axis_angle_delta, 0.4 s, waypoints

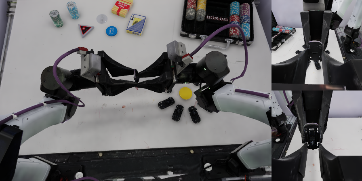R 244 0 220, -1 99 12, 100 1 0, 28. L 244 19 240, 1 -99 17, -100 -1 0, 29. Camera -24 28 803, 37 -2 -93, -7 -100 0

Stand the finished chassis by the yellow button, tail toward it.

right position: 0.0 0.5 0.0; rotation: 0.29 0.26 0.92 0.9; gripper: 0.0
left position: -0.1 -0.1 0.0; rotation: -0.01 -0.01 1.00 0.1; gripper: 4.4
